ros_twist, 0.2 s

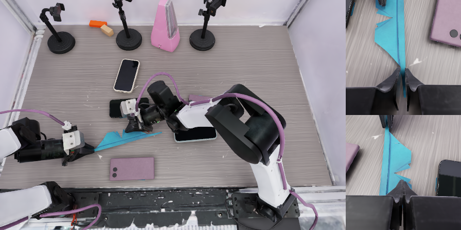R 242 136 22, -27 90 -33, 96 30 2, 0. L 171 254 27, 23 -79 -57, -96 -28 0, 8. Camera 15 -13 709, 38 -1 -92, 0 -100 1

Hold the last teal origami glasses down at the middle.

right_twist: {linear: {x: 0.001, y: -0.002, z: 0.000}, angular: {x: -0.02, y: -0.02, z: -0.02}}
right_gripper: {position: 0.000}
left_twist: {linear: {x: 0.022, y: -0.009, z: 0.035}, angular: {x: 0.65, y: 0.12, z: 0.11}}
left_gripper: {position: 0.001}
